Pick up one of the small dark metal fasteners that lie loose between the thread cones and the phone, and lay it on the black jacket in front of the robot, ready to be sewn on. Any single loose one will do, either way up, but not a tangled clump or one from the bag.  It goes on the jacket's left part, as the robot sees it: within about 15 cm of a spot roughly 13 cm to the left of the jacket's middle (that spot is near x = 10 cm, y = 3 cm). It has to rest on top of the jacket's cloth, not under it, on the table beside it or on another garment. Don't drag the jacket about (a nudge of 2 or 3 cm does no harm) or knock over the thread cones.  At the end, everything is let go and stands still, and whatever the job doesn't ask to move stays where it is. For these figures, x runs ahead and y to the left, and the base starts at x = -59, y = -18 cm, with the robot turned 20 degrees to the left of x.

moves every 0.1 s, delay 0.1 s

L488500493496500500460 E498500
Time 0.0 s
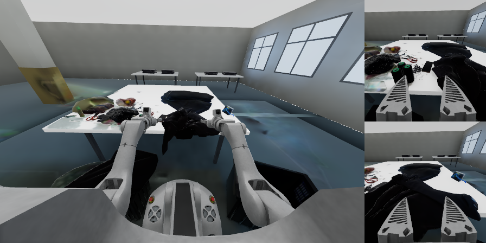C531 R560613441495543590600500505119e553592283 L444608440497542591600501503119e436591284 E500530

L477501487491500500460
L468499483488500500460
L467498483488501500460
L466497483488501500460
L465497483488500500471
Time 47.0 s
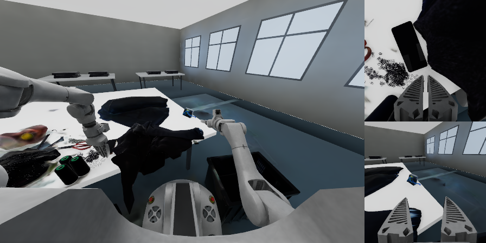C531 R557613441495543590600500506119e551593283 L377641369500600500599500486013e401508309 E500530

L505500506501519500500e504494502
L505500507500519500500
L506498510501520500500
L505500508501519500500
L505501505500516499500
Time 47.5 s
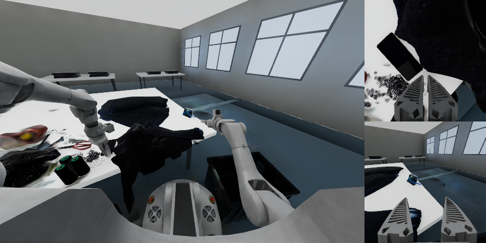C531 R557613441495543590600500506119e551593283 L378642370499600500589501454013e403506310 E500530

L504501505500513499500
L502500504500507500500
L500499502
Le496500497
Le495500497
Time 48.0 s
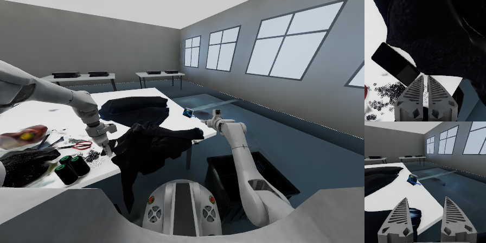C531 R557613441495543590600500506119e551593283 L380642373500600501583500444013e403506310 E500530

L499502495
L499502496
hold
hold
hold
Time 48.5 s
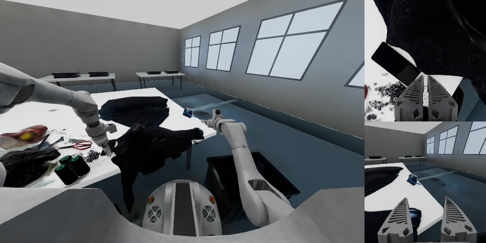C531 R557613441495543590600500506119e551593283 L380643371500600500583500444013e402506309 E500530

hold
hold
hold
hold
L502502501
L504505503
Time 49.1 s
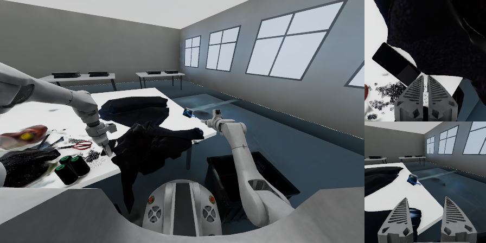C531 R557613441495543590600500506119e551593283 L380643372500600500583500444013e403507310 E500530

L505505505
L506504506
L507503506
L507502505
L507502505
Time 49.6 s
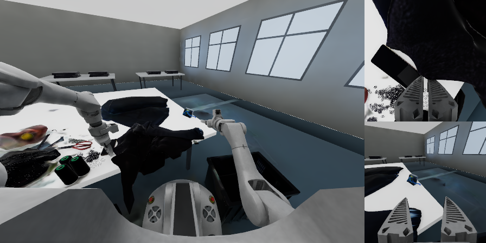C531 R557613441495543590600500506119e551593283 L381644374499600500583501444013e405508312 E500530

L507501505
L506501503
L505501502
L505502502
L505502501
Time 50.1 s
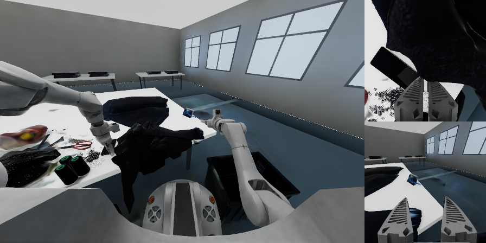C531 R557613441495543590600500506119e551593283 L381645375499600500583501445013e406509313 E500530

L505502501
L505502501
L505502501
L504502502
L504502502
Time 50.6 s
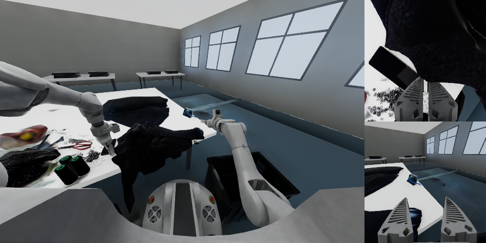C531 R557613441495543590600500506119e551593283 L381645375499600500583501445013e406510313 E500530

L504502502
L505501502
L505500502
L504501502501500499492
L504501502501500499492
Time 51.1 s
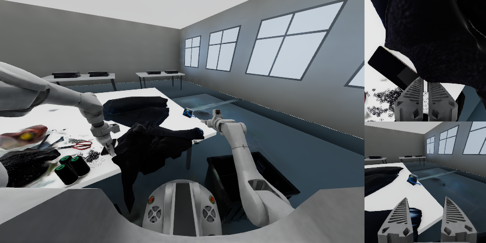C531 R557613441494543590600500506119e551593283 L382646375499600500583500445008e406510313 E500530

L503500501
L502500501
L502501500
L502500500
L502500500500500499506
L502500500
L502500500
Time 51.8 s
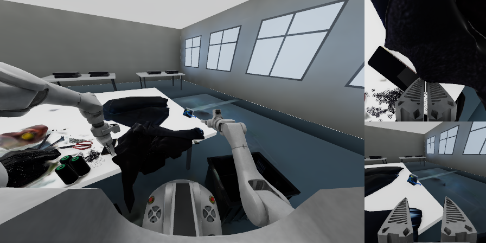C531 R557613441495543590600500506119e551593283 L382646376500600500583500445006e406510313 E500530

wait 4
L499500498
L498500497
L497500496
L496500495
L494500494
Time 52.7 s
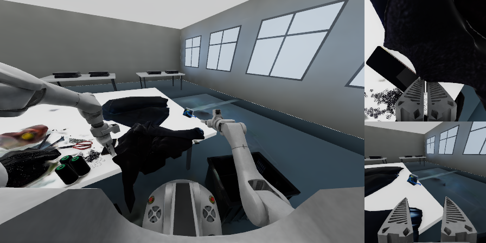C531 R557613441495543590600500506119e551593283 L383646375501600501583500445006e405509312 E500530

L493499493
L492500493
L491500493
L492500495
L492500495
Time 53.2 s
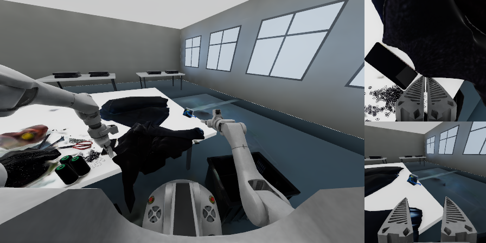C531 R557613441495543590600500506119e551593283 L381646372502600501583499445006e402508310 E500530

L491500494
L492500495
L493500496
L493500496
L493500496
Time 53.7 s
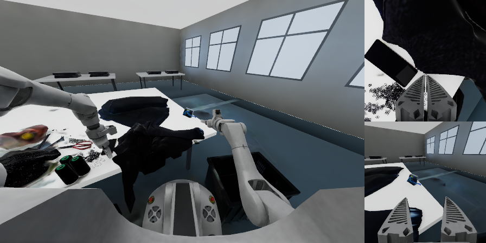C531 R557613441495543590600500506119e551593283 L380646370502600501583499445006e401508308 E500530

L493500496
L494500497
L494500498
L495500499
L495500499
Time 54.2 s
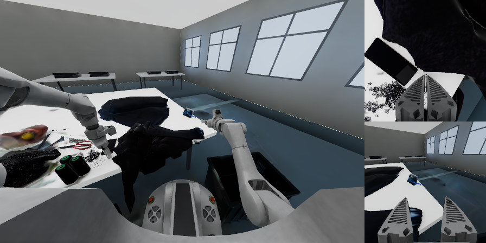C531 R557613441495543590600500506119e551593283 L380646369501600501583499445006e400507308 E500530

L495500499
L495500499
L495500499
L496500499
L497500499
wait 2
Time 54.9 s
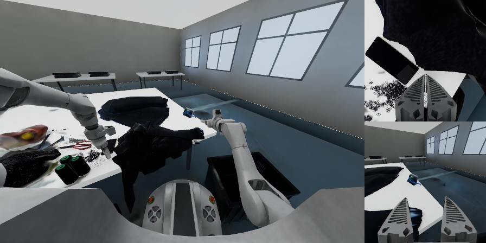C531 R557613441495543590600500506119e551593283 L379646369501600500583500445006e400507308 E500530

hold
hold
L500500501500500500514
L500500501500500500509
L500500501500500501506
hold
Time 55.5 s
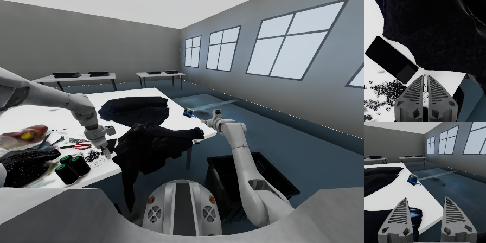C531 R557613441495543590600500506119e551593283 L378646369500600500584500445013e400507308 E500530

hold
L502500500
L503499502
L504498503
L504498504
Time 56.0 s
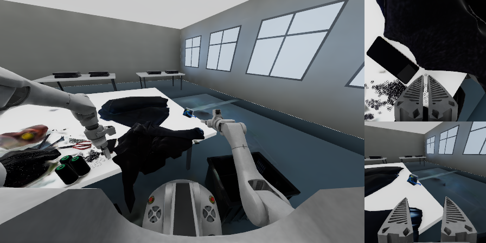C531 R557613441495543590600500506119e551593283 L378645369499600500583501445013e401507308 E500530

L504499505
L504500504
L503502502
L502502501
L502503500
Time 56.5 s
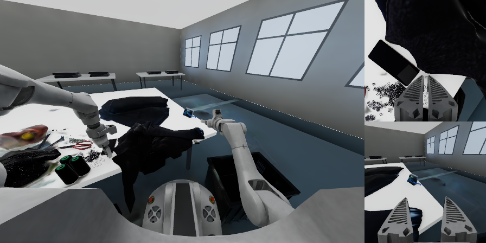C531 R557613441495543590600500506119e551593283 L379645371499600500583501445013e402507309 E500530

L502502500
L502502500
L502502500
L502502500
L501502501
L501501501
L502501501500500499494
L502501501500501499493
